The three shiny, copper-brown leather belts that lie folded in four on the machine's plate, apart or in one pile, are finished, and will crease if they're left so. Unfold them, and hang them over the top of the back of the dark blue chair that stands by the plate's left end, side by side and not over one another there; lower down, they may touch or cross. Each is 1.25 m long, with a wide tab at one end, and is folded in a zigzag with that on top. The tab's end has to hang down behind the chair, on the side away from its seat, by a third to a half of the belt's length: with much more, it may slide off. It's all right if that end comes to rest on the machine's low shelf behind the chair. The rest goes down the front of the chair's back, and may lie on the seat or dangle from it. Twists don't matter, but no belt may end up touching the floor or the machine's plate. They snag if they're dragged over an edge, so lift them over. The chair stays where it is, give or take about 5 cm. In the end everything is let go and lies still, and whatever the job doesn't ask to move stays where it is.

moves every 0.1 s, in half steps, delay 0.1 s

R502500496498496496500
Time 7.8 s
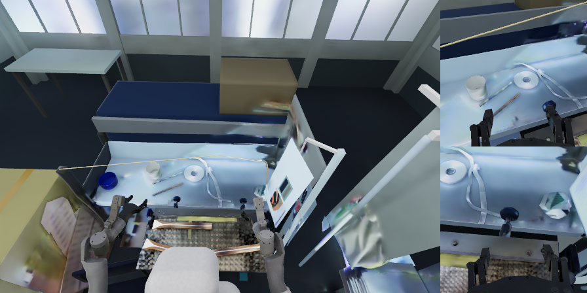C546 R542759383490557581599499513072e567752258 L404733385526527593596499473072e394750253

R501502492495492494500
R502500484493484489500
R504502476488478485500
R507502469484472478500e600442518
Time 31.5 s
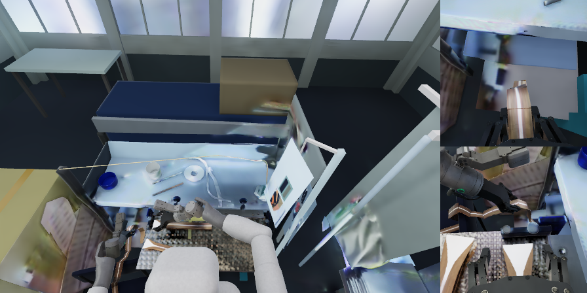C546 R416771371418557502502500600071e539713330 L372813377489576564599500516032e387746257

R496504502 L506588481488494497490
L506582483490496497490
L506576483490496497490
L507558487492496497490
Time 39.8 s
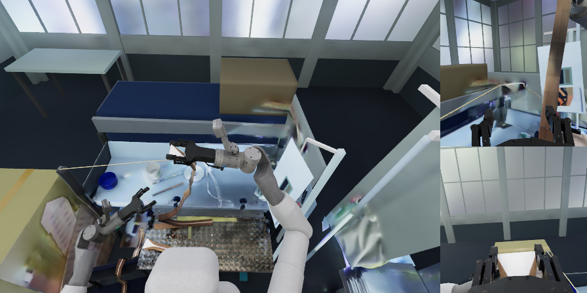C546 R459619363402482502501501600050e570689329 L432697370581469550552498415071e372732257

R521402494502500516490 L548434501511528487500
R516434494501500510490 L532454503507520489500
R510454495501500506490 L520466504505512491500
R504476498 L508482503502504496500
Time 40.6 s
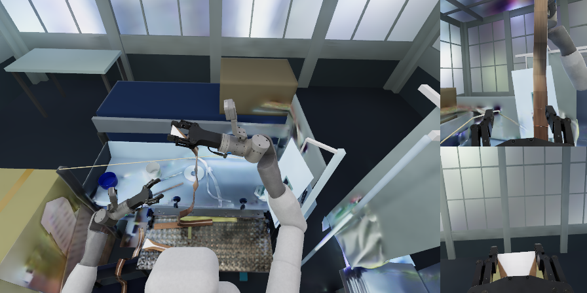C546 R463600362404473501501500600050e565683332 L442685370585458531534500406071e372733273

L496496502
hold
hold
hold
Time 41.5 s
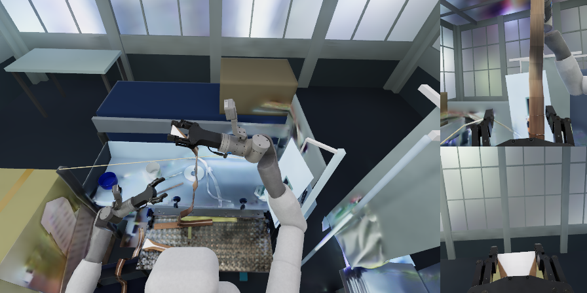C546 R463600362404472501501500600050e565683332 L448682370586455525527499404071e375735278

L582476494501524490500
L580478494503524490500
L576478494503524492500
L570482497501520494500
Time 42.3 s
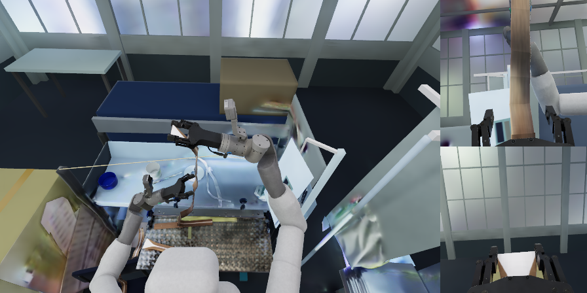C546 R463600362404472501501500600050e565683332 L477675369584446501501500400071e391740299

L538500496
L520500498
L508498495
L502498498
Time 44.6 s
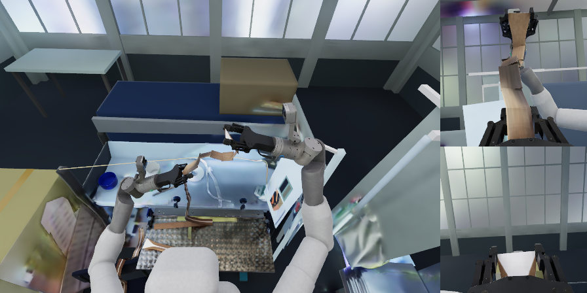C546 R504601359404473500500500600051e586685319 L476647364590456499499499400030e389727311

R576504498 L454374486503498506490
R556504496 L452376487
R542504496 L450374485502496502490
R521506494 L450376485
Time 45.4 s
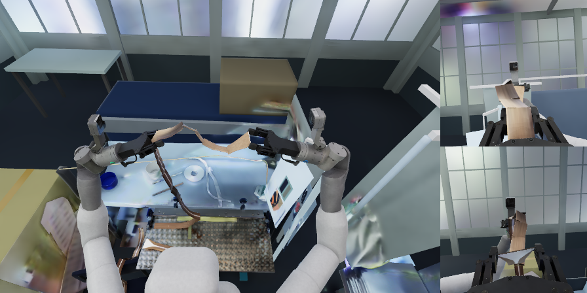C546 R519602357404472501501500600050e594686312 L460602358592461500500499400030e388698324

R488504499e509496489 L481456492e483464492
R492506503 L490480499e481482490
R498506502 L492492503
R500504502 L496496502
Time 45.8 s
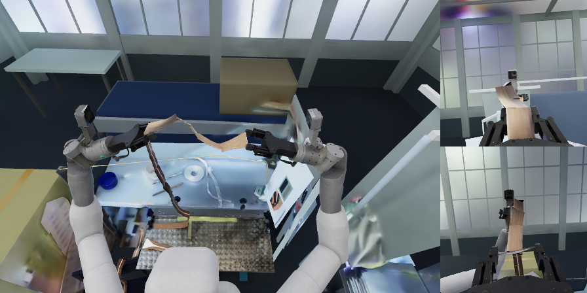C546 R517602356404472501501500600050e594686312 L458595357592460499499500400030e386692324

R500504502 L496496502
R498504502 L494496503
L494496501
L496498500
hold
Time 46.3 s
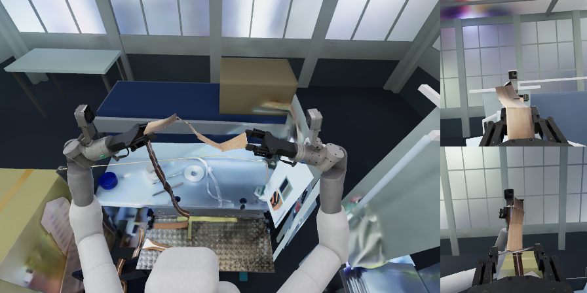C546 R517602356404472501501500600050e595686311 L458595357592460499499500400030e386692324

hold
hold
hold
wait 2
R500500500500500500523
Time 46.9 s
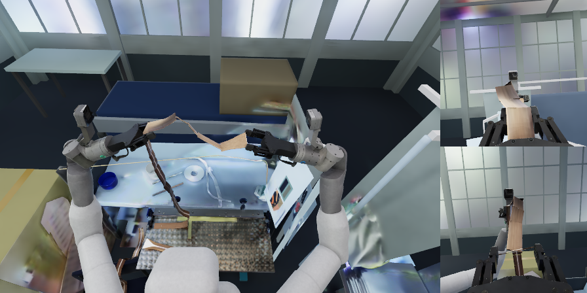C546 R517602356404472501501500600050e595686311 L458595357592460500500500400030e386692324

R500500500500500500523
R500500500500500500519
R500500500500500500505
hold
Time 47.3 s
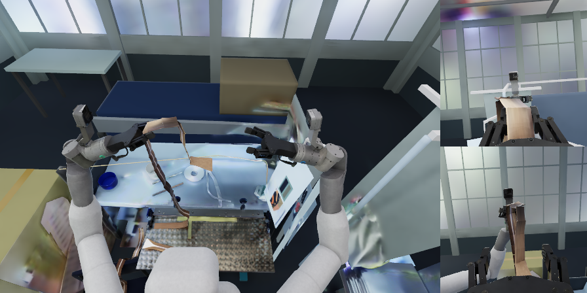C546 R517602356404472501501500600071e595686311 L457594357591460500500500400030e386692324

hold
hold
L498488500500496496490
L494472499501492492490
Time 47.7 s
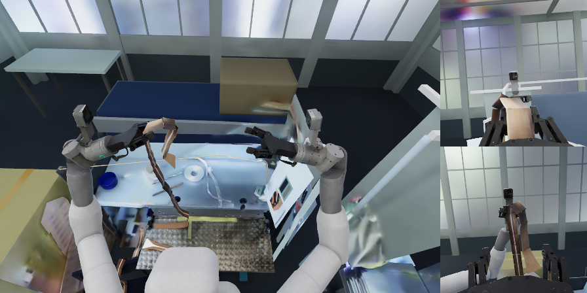C546 R517602356404472501501500600071e595686311 L457594357591459501501500400030e386692324

L483444492506486483490
L477422490508482477490
R494510497 L470394483509476471490e509480507
R485522495500500496500 L464376481511470465490e517470512
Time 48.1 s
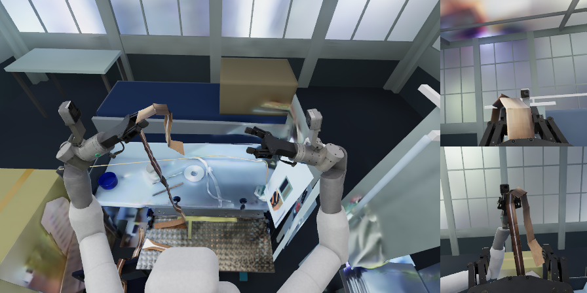C546 R517603356404473501501500600071e595686311 L453582358584447511513501401030e388690326

R473542493499500492500e513512485 L461366476514466462490
R461558490501500490500 L461362476514466462490
R449580489499500488500 L445374455513472465490
R442590488499500486500 L432388440511478469490
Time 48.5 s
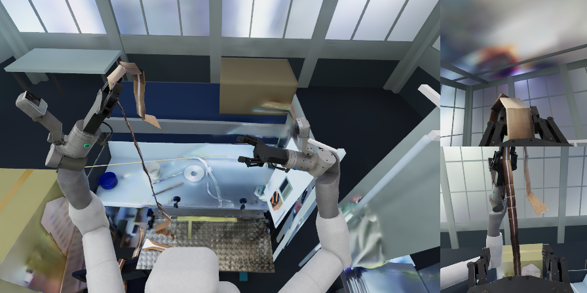C546 R510612355402478502502500600071e597689308 L444555355562426525538501408030e392683328

R440594484499500486500 L413432416508490479490
R438594484499500486500 L403468397505502489490
R438596484498498484500e497536494 L393490394503504494490e472496483
R440596486498498484500e494536499 L391496392504506496490e472496481
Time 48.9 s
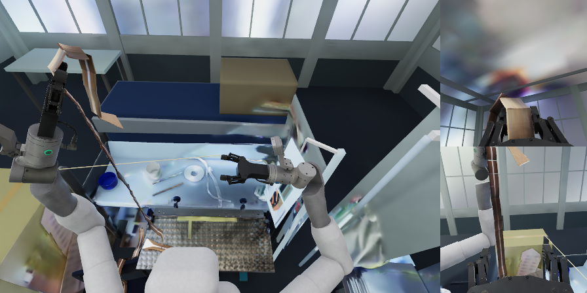C546 R498631352401488502502500600071e598695305 L427544339551418525542499409030e390677326

R442592484499498486500 L391500390506508495490
R444594483501500486500 L389500393503506494490
R444598485499498486500 L390512402501506494490
R448600487498498484500 L388522405504506496490
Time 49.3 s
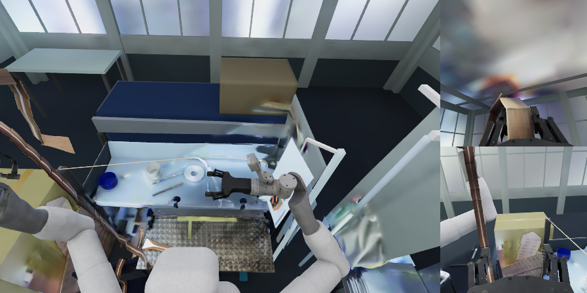C546 R486650349400499502502499600071e598701304 L406545318551417520536499407030e383677321

R451602489498498484500 L389554433504502496490
R453600489498498484500 L393584458501498494490
R455602490498500484500 L406608483499496494490e466602465
R457602490498500484500e484534504 L415616494500496496490e477608466
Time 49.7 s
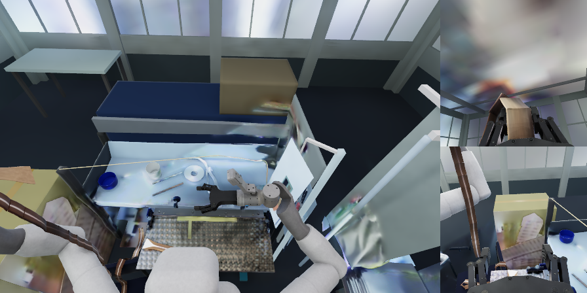C546 R477671348401511502502499600071e597705304 L385558304549415517534501406030e375686314

R461604490498498484500e480536506 L430626505498488498490
R461604492496498484500 L438632500498482498490
R463604494496498484500 L459638494498472500490e518608474
R463604494498498484500 L473640495496462500490e518622454
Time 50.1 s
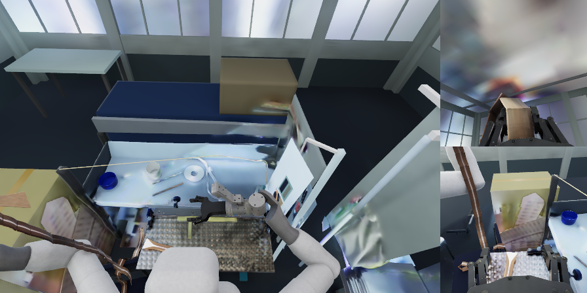C546 R469693347403523502502499600071e594711304 L372584303547415522543500410030e375707310

R465604493498498484500 L492644497492456503490
R465604491498498484500 L496646496494454503490
R467592495498500484500 L500646498492452505490e560632412
R472580497497500486500 L500646498492452503490e579616424
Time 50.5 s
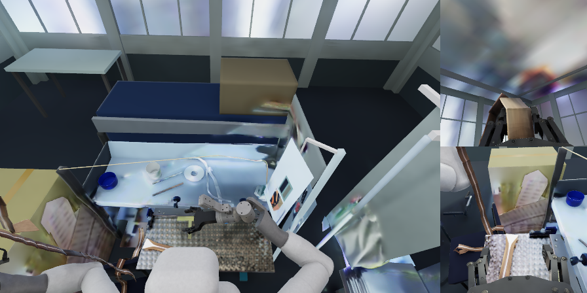C546 R462714346406535502502499600071e590715306 L370613302540416538569500428030e382732298

R480556498497500492500e480522506 L497646494488454505490
R488540499497500494500e486520501 L495646488484456506490
R494518499 L488632485466462505490e571568342
R498504498 L484622485448468505490e549538306
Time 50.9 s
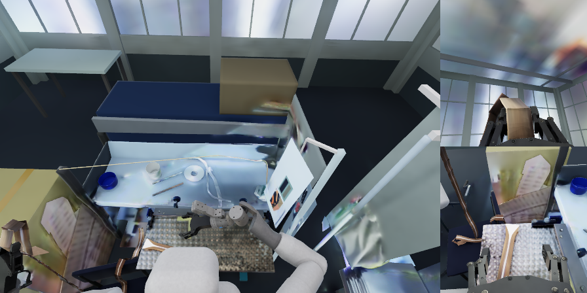C546 R458725346409541502502500600071e587718307 L369642300528423557588498453030e398751279

L481608486436472506490
L478598482436476506490
L476594478438478506490e536454322
L476594478436478506490e549434324
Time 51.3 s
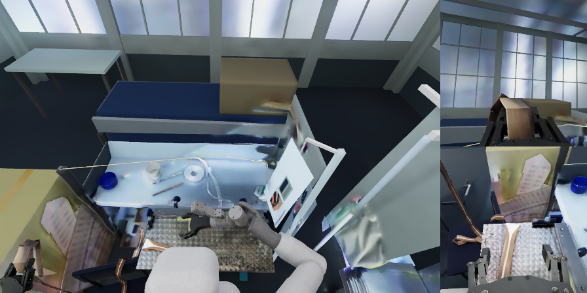C546 R458725346409541502502500600071e587719307 L366664297518454587596488474030e406752244

L478598478434476505490
L478594476436478504490
L480592476438480506490e553404388
L481592476436480506490e556396398
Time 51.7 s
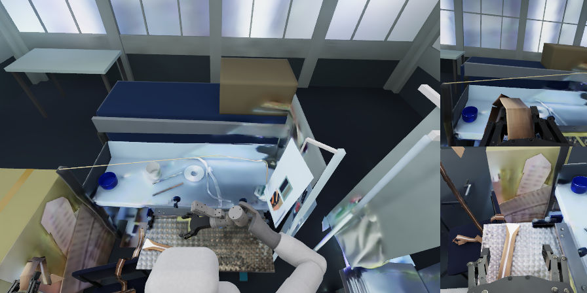C546 R458725346409541501502500600071e587719307 L361684292504498600599485496030e415738216

L481598476434478505490
L483594476436480506490
L481596494440484508490e523408451
L479600510444488508490e502410462
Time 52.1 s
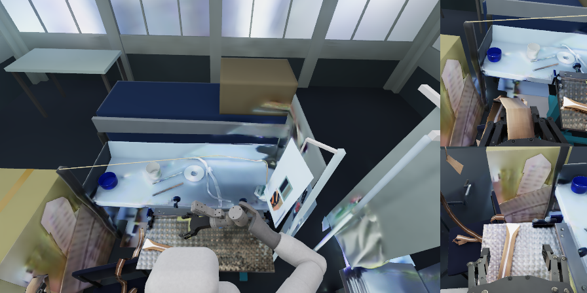C546 R458725346409541501502500600071e587719307 L356703288488541590598493517030e421720201

L484586562468506503490
L487564610494522503490
L489550634510530501490
L487542634514530499490
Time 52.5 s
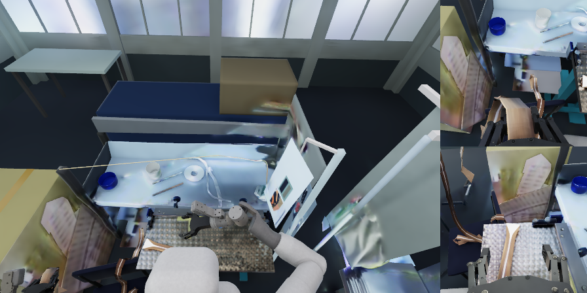C546 R458725346409541501502500600071e587719307 L351719303490556582599500512030e411713200

L487550628512528499490e403522552
L488558622510526501490
L496582597498518500490
L502600578490510499490
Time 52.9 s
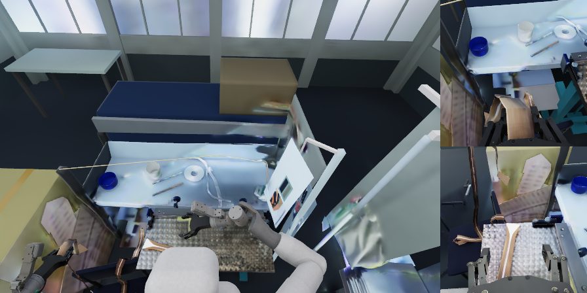C546 R458725346409541501502500600071e587719307 L348730328505550586600501493030e393718210

L509598549484506500490
L511588527482502500490
L507562513486500501490
L507542509492500501490
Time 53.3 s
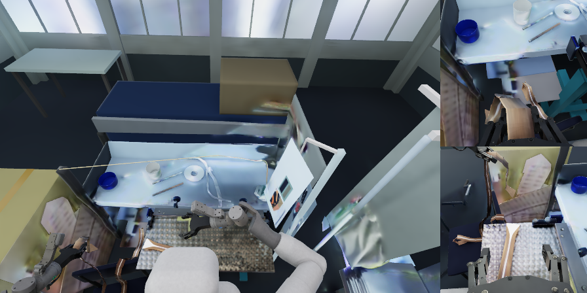C546 R458725346409541501502500600071e587719307 L349749337508559580600500490030e385719216

L503520506
L500506502
hold
hold
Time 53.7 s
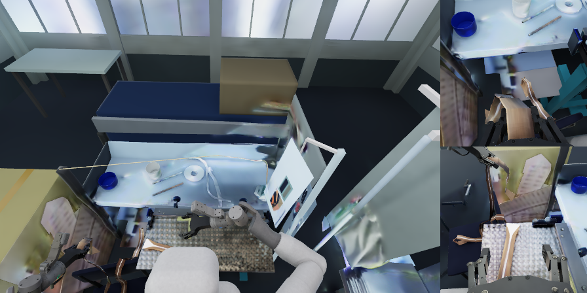C546 R458725346409541501502500600071e586719307 L350753337508561579600500490030e384719217

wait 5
R490510501 L499510510498496500490
R480520500500502500500 L498518518498492500490
R462540500500504498500 L498536536498486498490
R448552499500506496500 L495550551496482498490
R429568497499506494500 L497564567494478497490
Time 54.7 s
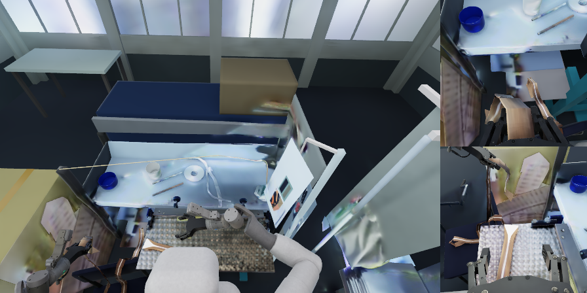C546 R453730346409542504504500600071e582722309 L348758343500563578600500499030e384723221

R419578496499508494500 L495572575494472499490
R417582492497508494500 L498578577494476499490
R419580492498506496500 L501582574494480497490
R423578494498506496500 L498590562494486497490
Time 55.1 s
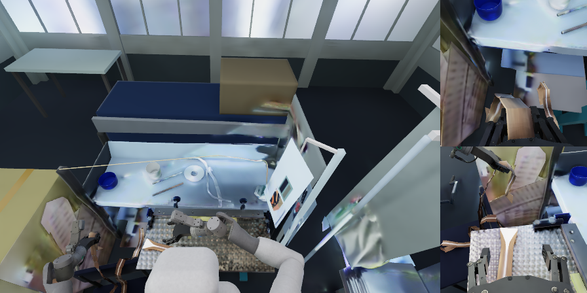C546 R437745346411545510510499599071e569730311 L345774357486567573598501518030e383734234

R425576493497508494500 L499594554493492495490
R427572495497508494500 L496600545489494495490
R429570493498506496500 L494598543490496497490
R435564496500506496500 L497598532490498497490
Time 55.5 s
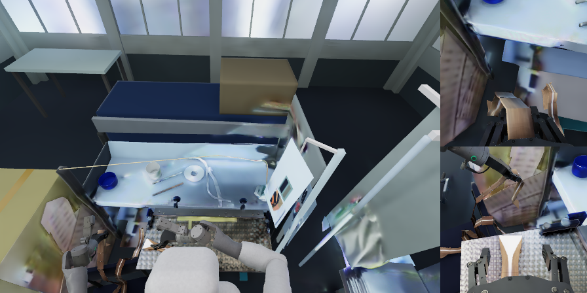C546 R421760346413548514516500599071e555736312 L344793367483571568597500525030e383741248

R441560496500506496500 L498600522490498497490
R456544498 L503598508489498495490
R472532497500502498500 L508596497489498495490
R488516501 L511590487487498495490
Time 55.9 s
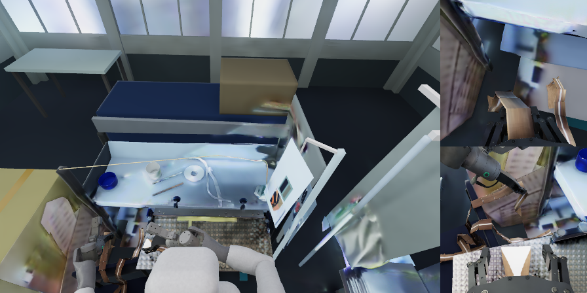C546 R411770346415549517519500598071e545739310 L343813371483576563597500526030e383744258

R496506498 L513586485487498495490
L511578485490498497490
L513574487492498497490
L514554495496500496490
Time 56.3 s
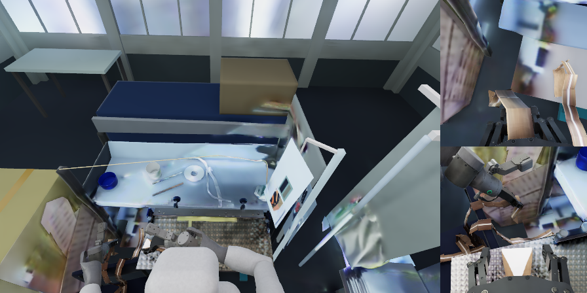C546 R410771345415550517520500598071e543740310 L344830367483581556596501528030e385746263

L510540495496500496490
L505522493
L508510495
L506506497
